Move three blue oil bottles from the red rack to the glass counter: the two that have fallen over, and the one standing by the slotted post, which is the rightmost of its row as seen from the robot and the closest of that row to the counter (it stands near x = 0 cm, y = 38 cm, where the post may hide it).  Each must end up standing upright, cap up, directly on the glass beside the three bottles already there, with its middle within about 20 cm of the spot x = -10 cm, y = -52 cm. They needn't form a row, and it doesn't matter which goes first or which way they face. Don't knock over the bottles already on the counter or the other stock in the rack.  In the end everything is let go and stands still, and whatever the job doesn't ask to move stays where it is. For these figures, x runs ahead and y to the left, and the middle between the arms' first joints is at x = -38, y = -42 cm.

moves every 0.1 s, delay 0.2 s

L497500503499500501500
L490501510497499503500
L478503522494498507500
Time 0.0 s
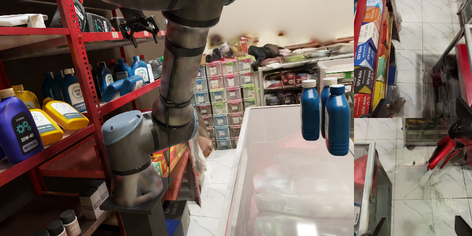C516 R686499433517589543595498467087 L470497506516588545595497470088

L465506539490497511500
L454510557487496517500
L446516576484495522500
L442524595483495526500
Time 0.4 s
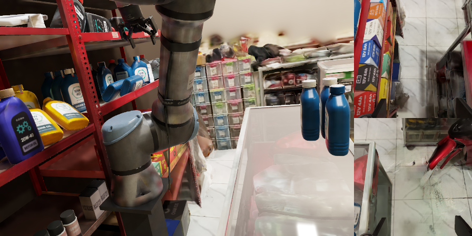C516 R686499433517589543595498467087 L466498510512591541596501471088

L444532612484495530500
L459527591488496524500
L466534600490496527500
L475541607491496529500
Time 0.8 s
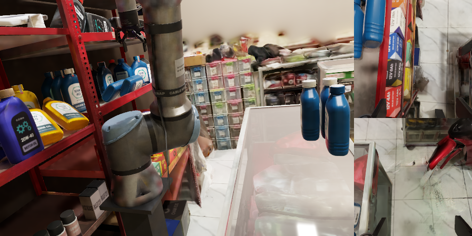C516 R686499433517589543595498467087 L454502527495596529596513474088

L484549618493497532500
L491541594495498526500
L500545594496498526500
L508547589498499525500
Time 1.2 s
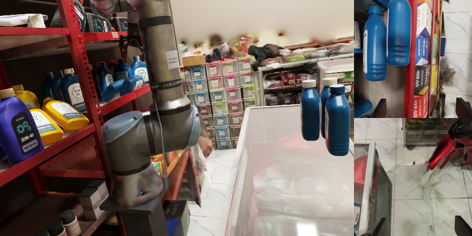C516 R686499433517589543594498467087 L444512555469593519590535475088

L514548585499499525500
L518545576500500522500
L517536558501500517500
L513525538501500512500
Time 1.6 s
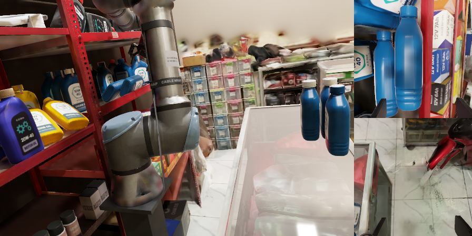C516 R686499433517589543594498467087 L445523577449585516581553474088

L508515522501500507500
L504508512500500504500
L502503506
L501501503
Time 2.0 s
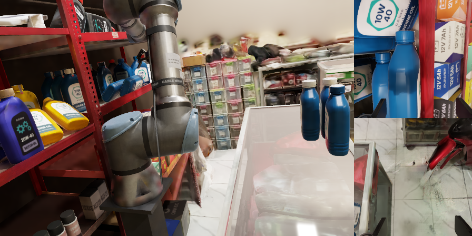C516 R686499433517589543594498467087 L448530588440579516575562475088

hold
hold
hold
hold
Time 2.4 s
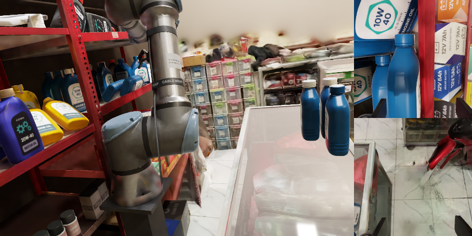C516 R686499433517589543594498467087 L448531589439578516573563474088

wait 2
L483511505
L452531514501499500500
L435542517501498501500
L443537515
L459527510
L476516505
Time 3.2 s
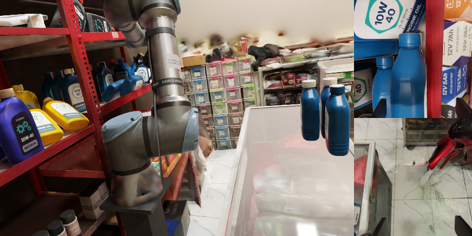C516 R686499433517589543594498467087 L440536592439577516573563475088

L488509502
L494505501
L497502500
hold
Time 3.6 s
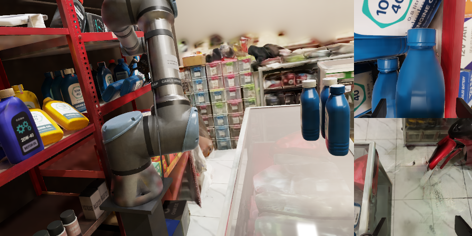C516 R686499433517589543594498467087 L432541593438577515573564476088

hold
L502499500
L502499500
L502499500
L502499500
L502498500
hold
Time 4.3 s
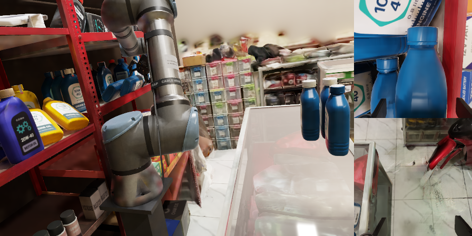C516 R686499433517589543594498467087 L432542593438577515573564476088

hold
hold
hold
hold
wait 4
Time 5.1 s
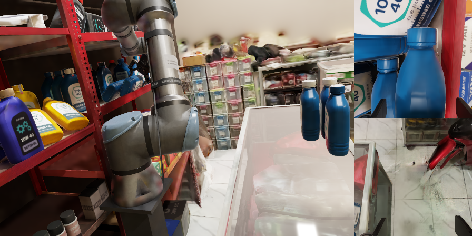C516 R686499433517589543594498467087 L432541593438577515573564476088

L499501500499500500460
L499501500499500500460
L499501500499500500460
hold
L500502500500501500460
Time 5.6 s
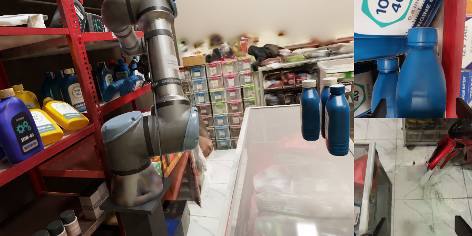C516 R686499433517589543594498467087 L432541593438577515573564476081

L500502500500501500460
L500502500500500500460
L500502500500500500460
L500502499500500500460
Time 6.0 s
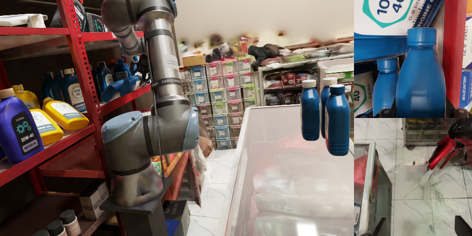C516 R686499433517589543594498467087 L432541594438577515573564476055

L500502499
L500502499
L501502499
L501502499
L515483495
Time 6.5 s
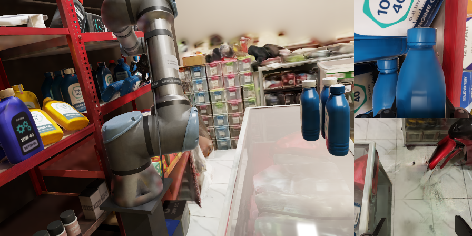C516 R686499433517589543594498467087 L432541594438577516573564476055

L530465491
L541452487504501497490
L549442485510502494490
L544451485516504491490
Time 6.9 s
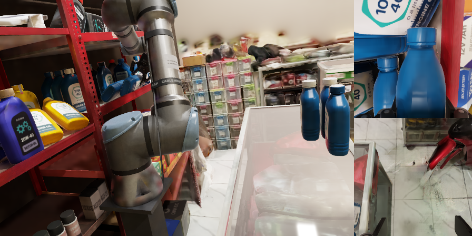C516 R686499433517589543594498467087 L434539593438577515573564476055

L536461485520505488490
L525473488519504490490
L520479489520505489490
L517482489521505488490
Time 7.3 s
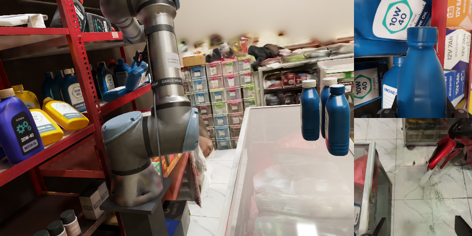C516 R686499433517589543594498467087 L445528589443579525576561480055

L514485491519504490490
L514485490520505489490
L515484489521505488490
L513486491519504490490
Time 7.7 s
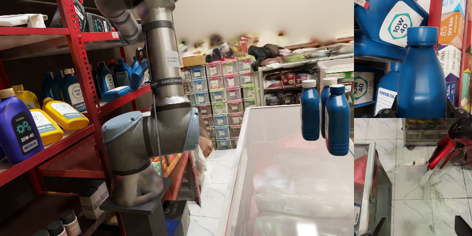C516 R686499433517589543594498467087 L449525587452578539581557487055

L514485490520505489490
L515484490521505488490
L513486491519504490490
L514485490520505489490
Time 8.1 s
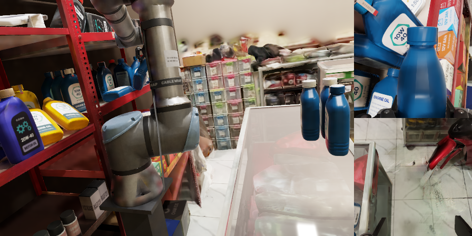C516 R686499433517589543595498467087 L452522585460575553586551492055

L515484489521505488490
L513485490519504490490
L514484489520504489490
L515484489521505488490
